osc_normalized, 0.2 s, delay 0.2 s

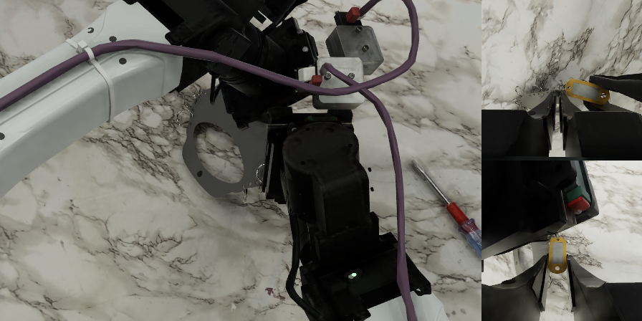R 424 52 120, 79 43 -44, 43 -90 -10, 20. L 454 84 112, 31 -40 -86, -82 -58 -3, 2. Camera 134 -4 755, 36 14 -92, 37 -93 0

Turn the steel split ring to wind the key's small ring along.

[0.000, 0.000, -0.004, 0.000, 0.000, 0.000, 1.00, 0.002, -0.001, 0.003, 0.000, 0.000, 0.000, 1.00]
